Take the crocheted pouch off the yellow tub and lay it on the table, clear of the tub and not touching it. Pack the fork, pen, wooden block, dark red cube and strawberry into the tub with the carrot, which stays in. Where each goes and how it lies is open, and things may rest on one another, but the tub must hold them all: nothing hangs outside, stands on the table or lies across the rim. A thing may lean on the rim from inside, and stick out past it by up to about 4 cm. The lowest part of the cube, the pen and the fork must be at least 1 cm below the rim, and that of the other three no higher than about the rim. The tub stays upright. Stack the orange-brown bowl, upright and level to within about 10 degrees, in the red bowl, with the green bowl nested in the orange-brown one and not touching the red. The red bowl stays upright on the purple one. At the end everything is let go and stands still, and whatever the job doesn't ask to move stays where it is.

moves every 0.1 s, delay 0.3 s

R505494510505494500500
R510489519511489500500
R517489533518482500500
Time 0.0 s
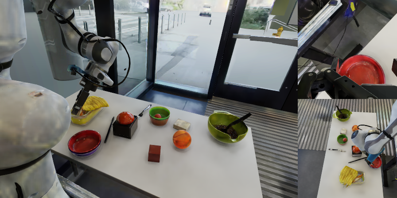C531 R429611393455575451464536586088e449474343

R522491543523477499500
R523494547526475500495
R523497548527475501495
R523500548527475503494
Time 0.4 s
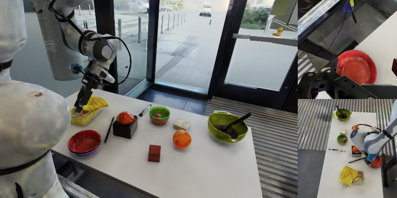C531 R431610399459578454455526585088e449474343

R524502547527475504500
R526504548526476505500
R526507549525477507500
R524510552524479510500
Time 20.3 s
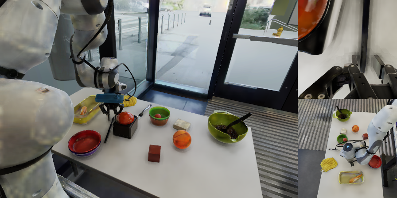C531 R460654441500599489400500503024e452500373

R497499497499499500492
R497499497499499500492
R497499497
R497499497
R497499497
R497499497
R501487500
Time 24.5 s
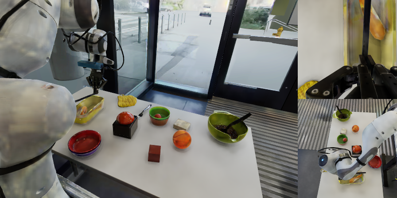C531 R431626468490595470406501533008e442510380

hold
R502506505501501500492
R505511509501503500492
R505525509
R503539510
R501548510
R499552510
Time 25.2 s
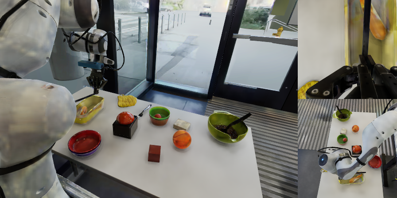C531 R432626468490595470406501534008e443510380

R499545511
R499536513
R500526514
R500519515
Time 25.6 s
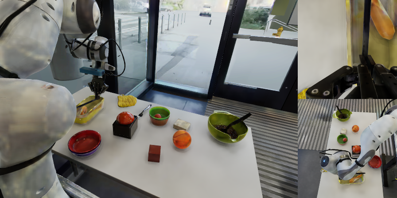C531 R433637467490595469406501535008e443514382

R500514514
R500511514
R500510513502500501514
R500510512502500501513
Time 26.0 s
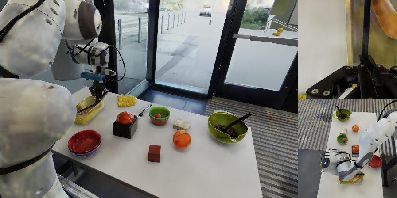C531 R433643467490595469406502535008e443518383

R500510512502500501513
R500510511
R500510511
R500507508
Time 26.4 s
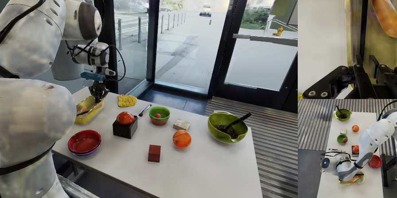C531 R433643468490595469406501535020e443519384

R500504506
R500500503
R499497501
R499497499
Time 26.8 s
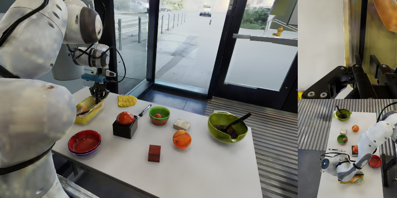C531 R433646470490595471406501535022e443522385

R499498498
R500483497
R500468497
R505448491500502499500
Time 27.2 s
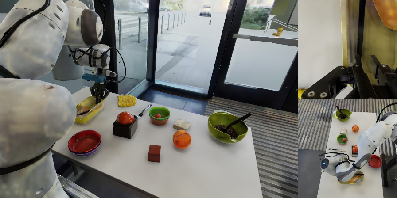C531 R433646471489595471407500536022e443523385

R511432483500504499500
R527433461500512498507
R541440440501519498507
R552456423501525497512
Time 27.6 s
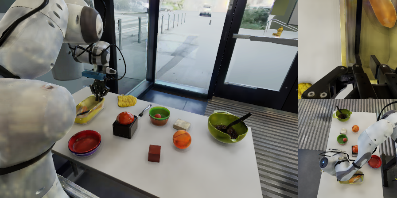C531 R433640473489596473407499536022e444519383

R558468413503528496505
R559477408503529496510
R556482407503530496505
R554485409503530495511
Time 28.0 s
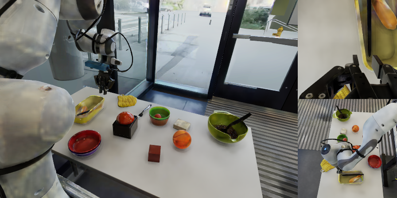C531 R445624465486596478413499550031e448502374

R553487412504530495506
R551489414504530494511
R550490416504530495506
R550493417504530495511
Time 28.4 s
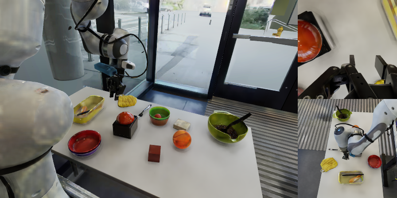C531 R465621443485598485430500572042e452486359

R550495418504530495506
R549498420503530494512
R548500421503530494506
R547503423502530494511
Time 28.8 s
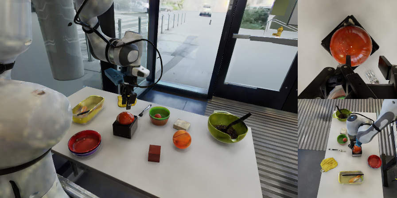C531 R484621422488599492453501588054e455477347

R547506424502529494505
R545513427501528494510
R544518430501527494505
R530524445501522496506
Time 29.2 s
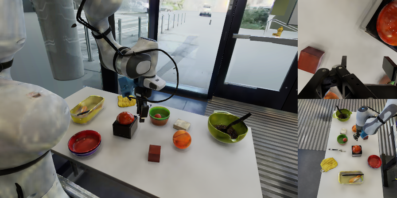C531 R503623401493600497480501598065e458474339

R519530460501517497500
R507525477500509498500
R500518488499504499500
R496510494
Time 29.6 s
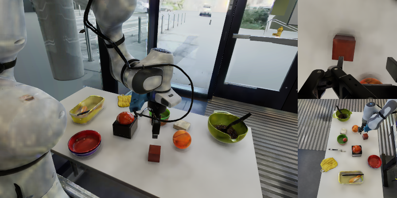C531 R517628383498600500505500600073e462474336

R495504498
R497501499
R497500498
R497501497
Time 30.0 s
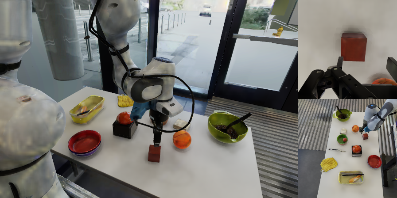C531 R519633379499600499510501600074e465476340

R497501497
R497501497
R497501497
R497500498
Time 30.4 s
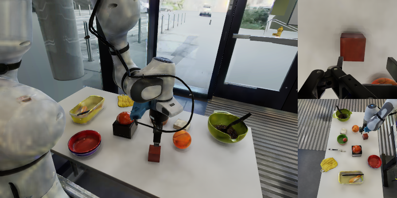C531 R519633379499600500511500599074e465476340

R498500499
hold
R499499501
R499499501
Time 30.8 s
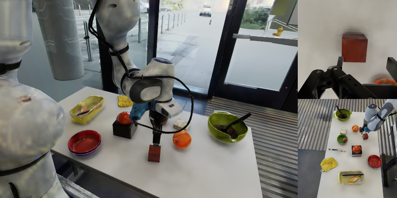C531 R519633379499600499511501599074e465476340

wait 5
R498507493500501500500
R495515486500503500500
R495529486
R497541488
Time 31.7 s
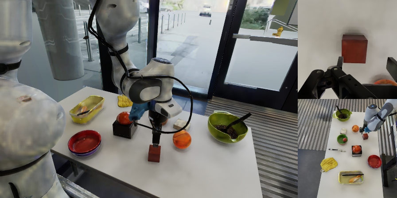C531 R518633379499600500511501599074e465476340

R501542492
R504539496
R506528500
R508517504
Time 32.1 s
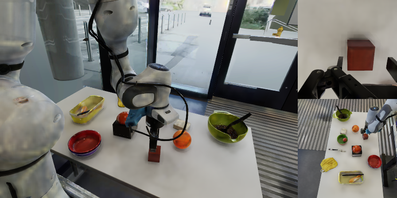C531 R516637376499600501513499599074e466477342

R507510505500500500492
R507505505501500500492
R505504504501500500492
R504505503
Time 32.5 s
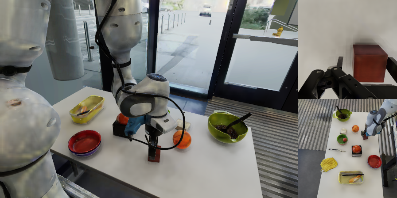C531 R515646374499600499513501599074e471483347

R504505502
R504505501
R502504501
R501503501
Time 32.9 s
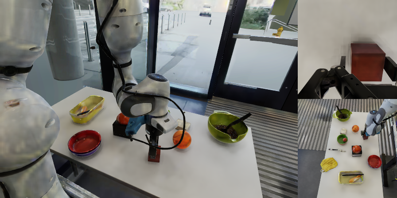C531 R516646375500600500513500599066e472483347

hold
hold
R499498500500500500488
R499498500500500500488
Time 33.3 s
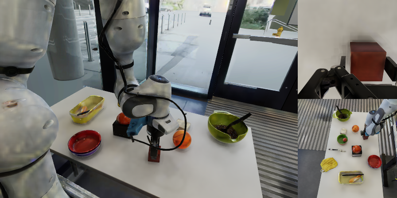C531 R517647375499600500513500599066e473484348

R499498500500500500489
R499498500
R499498500
R499498500
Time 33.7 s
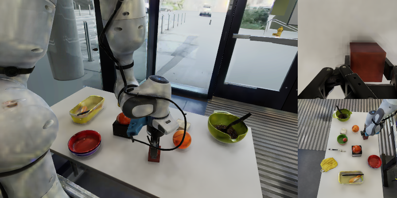C531 R517648375499600500513500599054e474484348

R499498500
R499498500
R499498500
R499498500
R499498500500500500460
R499498500500500500460
R499498500500500500460
R500498499500500500460
R500498499500500500460
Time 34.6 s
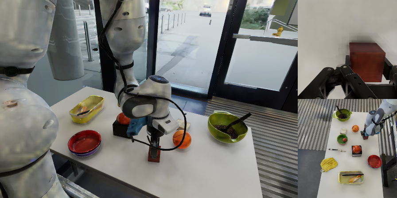C531 R517648375499600500513500599051e474484348

R500498499500500500460
R500498499
R499498499
R499499499
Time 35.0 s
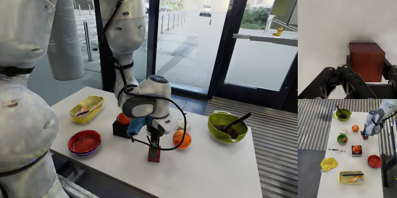C531 R517647375500600500513500599049e473484348

R498499499
R498487499
R498474499
R494454503
R489437508
R475428520500502501490
R462425529501503502490
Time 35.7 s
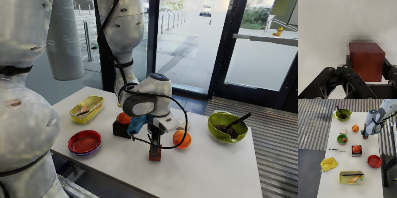C531 R518644375500600500513500599049e470482346

R449435541501503501490
R444445547501503501490
R444460551500503500490
R445471555499503499490
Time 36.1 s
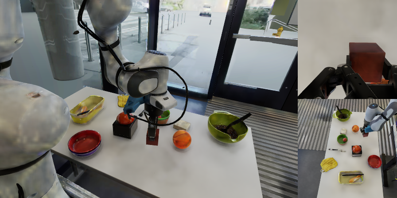C531 R512625382499600499514501599049e459472333

R447482558498503498490
R449488562498503498490
R451494565498503497490
R451499568497504497490
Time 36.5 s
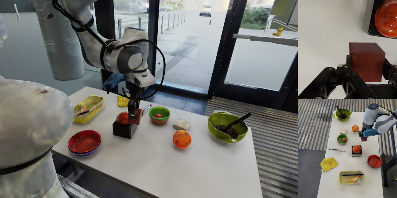C531 R492612398497600502517499598049e452468321

R451507570497504498490
R451513572496504498490
R450519574496504498490
R448523576496505499490
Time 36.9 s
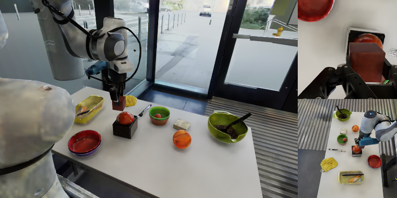C531 R473606415498600503520498598049e449468325

R447526577497505499490
R446528577497505500490
R445531577497505500490
R444534576497505500490
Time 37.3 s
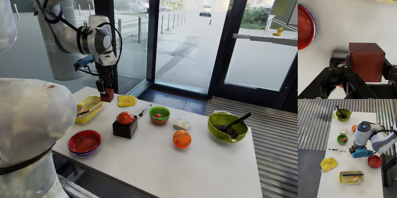C531 R456607433499600502522498597049e445472337

R445538575497505500490
R445542574497505500490
R456544563498505500490
R467545552498504500490
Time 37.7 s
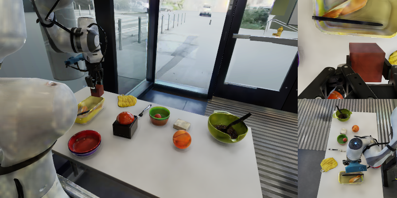C531 R438611452499600502525498597049e440480352

R483537535498503500490
R494527522498503501490
R500518514498503501490
R501512510498503501490
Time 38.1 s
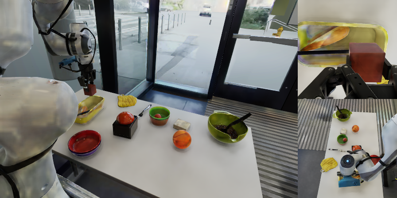C531 R424620467500600502528498596049e434490365

R502510508498503501490
R502511507498503501490
R502512507
R501511506
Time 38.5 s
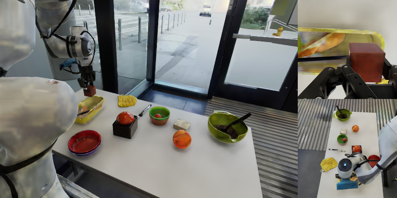C531 R422622470500600501528499596049e433494369

R499508504
R498504502
R498499500
R498496499
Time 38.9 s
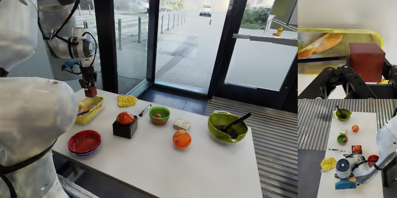C531 R423625471500600500530500595049e433496370

R499496498
R500496497
R501497497
R501497497
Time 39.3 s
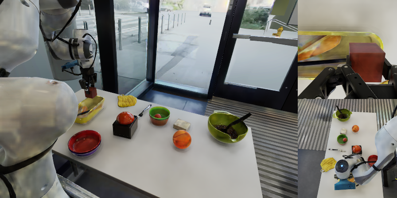C531 R423626472499600500530500595049e434498372

R501497497
R501497497
R501497497
R501498497
R501499497
R501500497
R501501497
R501501498
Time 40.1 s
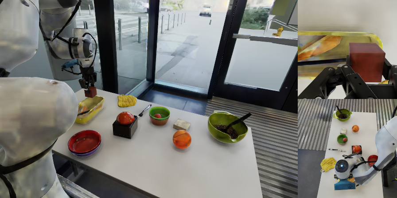C531 R423625472499600500530500595049e434498371

hold
hold
hold
hold
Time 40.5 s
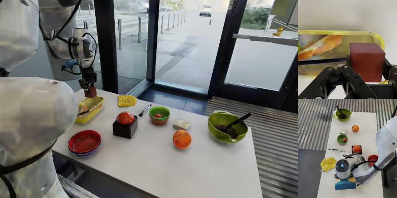C531 R423625471499600499530501595049e434497371

R500512502
R500524503
R500537504
R500549506
R500551507
R500547508
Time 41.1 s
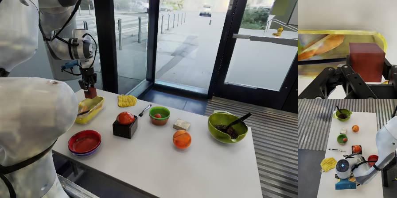C531 R423627470499600499530501595049e434498371

R499537510
R499528512
R498521514
R498518514
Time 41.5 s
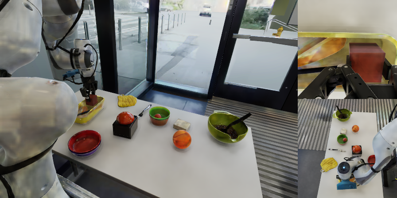C531 R423639468499600499530501595049e433502375

R498515513
R498513512
R498511512501500500514
R498510512501500500509
